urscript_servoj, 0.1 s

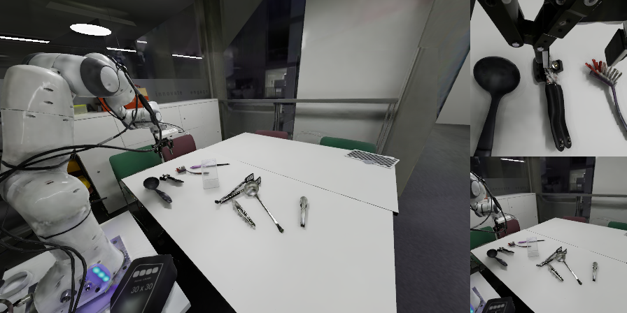R joints 18 20 26 -111 -15 130 -43, 466 406 198, 5 -2 -100, 99 9 5, 64. Camera 107 -589 586, 65 64 -41, 68 -73 -6
servoj([0.3088, 0.3485, 0.4509, -1.9397, -0.2544, 2.2667, -0.7516])
rq_move(69)

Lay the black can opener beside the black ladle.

servoj([0.2918, 0.3590, 0.4689, -1.9237, -0.2085, 2.2389, -0.8007])
rq_move(66)
